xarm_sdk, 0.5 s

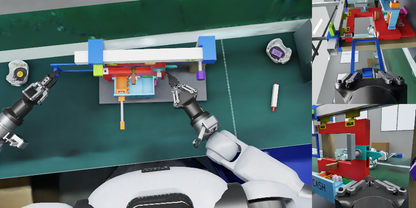R 408 -71 134, 88 46 -8, 46 -89 3, 0. L 427 266 201, 64 -77 0, 0 0 -100, 24. Camera 120 -3 1273, 17 -2 -99, -11 -99 0
right.set_servo_cartesian([407.8, -70.8, 134.4, 163.4, -84.9, 44.2])
right.set_gripper_position(0)
left.set_servo_cartesian([426.9, 266.3, 200.9, -89.8, 0.2, -140.0])
left.set_gripper_position(226)

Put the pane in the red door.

right.set_servo_cartesian([407.9, -70.8, 134.4, 163.0, -84.9, 44.6])
left.set_servo_cartesian([424.6, 254.9, 200.4, -89.9, -0.1, -140.1])
left.set_gripper_position(0)
